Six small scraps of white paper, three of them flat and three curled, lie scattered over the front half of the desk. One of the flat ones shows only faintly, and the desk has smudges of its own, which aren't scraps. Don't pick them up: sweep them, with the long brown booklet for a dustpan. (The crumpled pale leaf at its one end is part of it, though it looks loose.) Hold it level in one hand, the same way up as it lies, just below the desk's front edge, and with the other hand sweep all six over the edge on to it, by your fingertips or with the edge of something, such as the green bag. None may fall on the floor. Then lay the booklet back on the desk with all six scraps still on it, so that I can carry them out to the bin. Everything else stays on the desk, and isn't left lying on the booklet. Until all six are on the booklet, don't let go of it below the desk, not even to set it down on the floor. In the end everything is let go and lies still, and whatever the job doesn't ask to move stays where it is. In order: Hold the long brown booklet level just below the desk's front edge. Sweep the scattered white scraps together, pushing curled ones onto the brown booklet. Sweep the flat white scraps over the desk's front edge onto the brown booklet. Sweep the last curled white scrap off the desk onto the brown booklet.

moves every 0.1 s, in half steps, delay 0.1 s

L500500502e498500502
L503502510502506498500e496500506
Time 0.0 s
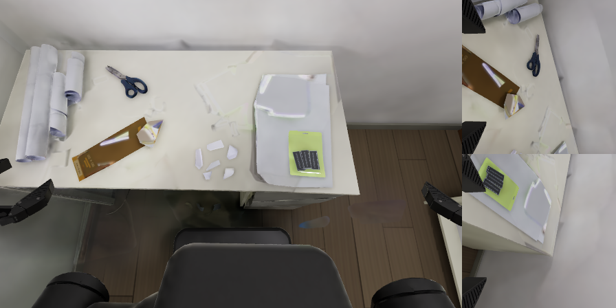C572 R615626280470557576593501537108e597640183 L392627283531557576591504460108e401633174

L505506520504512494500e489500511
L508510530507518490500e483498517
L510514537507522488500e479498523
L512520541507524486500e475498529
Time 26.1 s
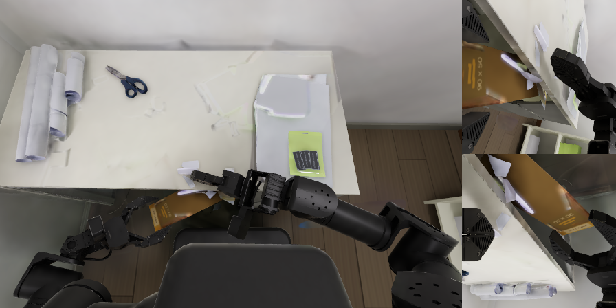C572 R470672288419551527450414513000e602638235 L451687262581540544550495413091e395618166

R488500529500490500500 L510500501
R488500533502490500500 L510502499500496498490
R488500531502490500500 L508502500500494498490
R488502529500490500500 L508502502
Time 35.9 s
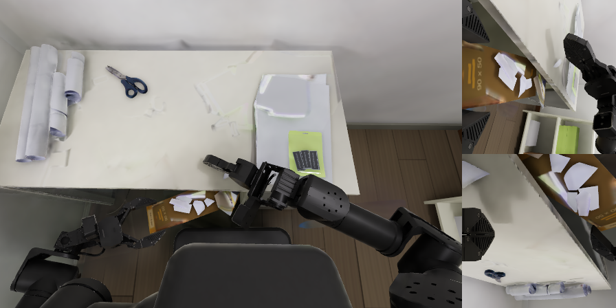C572 R482669299427551545454414523000e607637229 L449687259587536534538496408090e392620171

R522502507498512500500
R522504503498512500500
R528504505500514500500
R528506501500516500500
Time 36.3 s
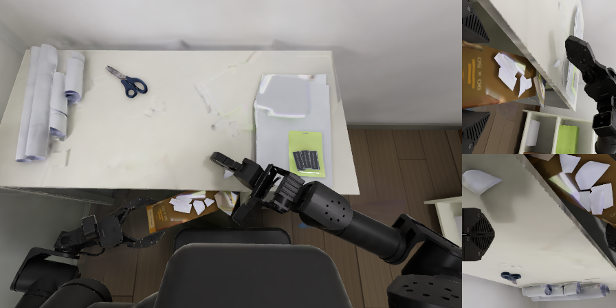C572 R487670301432552552456414527000e609636225 L449687259587536534538496408090e392620171

R528504503498516500500
R518504499498510502500
R518504499500510500500
R522506499500512500500
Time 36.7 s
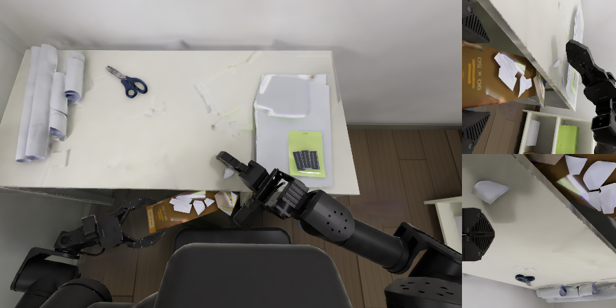C572 R492670303437551558459414531000e609637221 L449687259587536534538496408090e392620171

R520506495498512500500
R520506497498510500500
R516506497498510500500
R516506499500510500500
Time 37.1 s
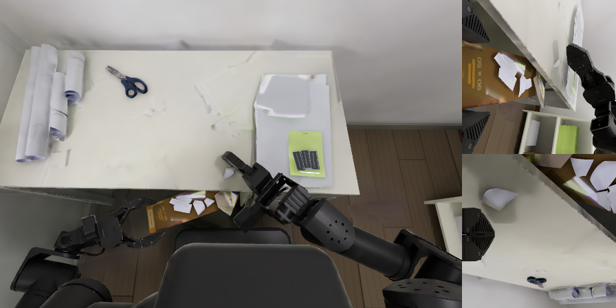C572 R496671303442552563462414535000e610637218 L449687259587536534538496408090e392620171

R510504495
R508504494498504502500
R510504497500506500500
R510504497500506500500
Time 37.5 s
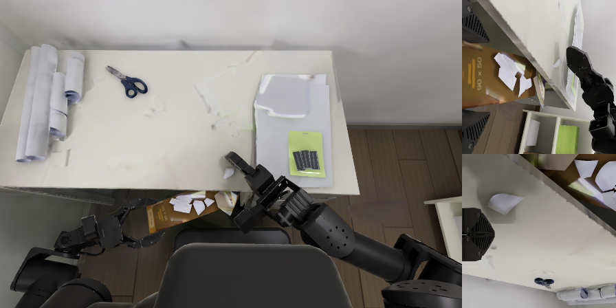C572 R499671303445551566463414536000e610637215 L449687259587536534538496408090e392620171

R506504494498506502500
R506502496
R506502496500504500500
R506502496
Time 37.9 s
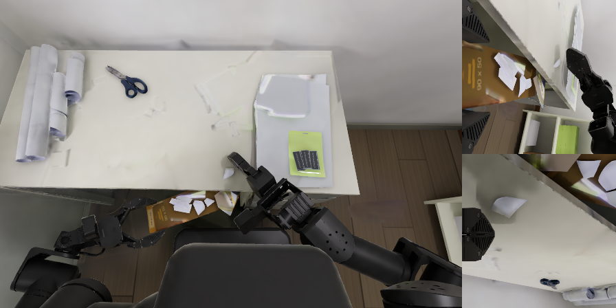C572 R500671303447551568465414537000e610637214 L449687259587536534538496408090e392620171

R504504494498504500500
R504504496
R502502496500502500500
R504502496500504500500
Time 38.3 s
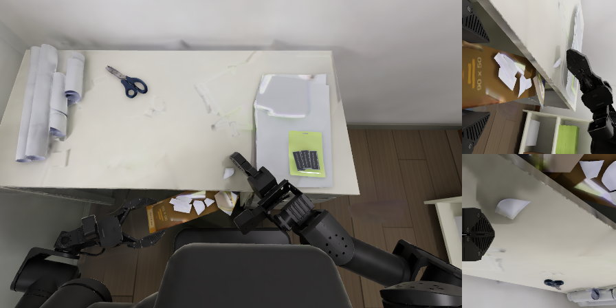C572 R502672303449552569465414538000e610637213 L449687259587536534538496408090e392620171

R504502496
R502504494
R504504496500502502500
R506502496
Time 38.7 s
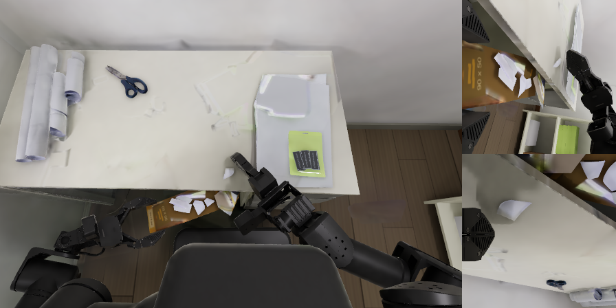C572 R502672302450551570467414539000e610637212 L449687259587536534538496408090e392620171

R506504496498504500500
R506502498
hold
R502502498500502500500
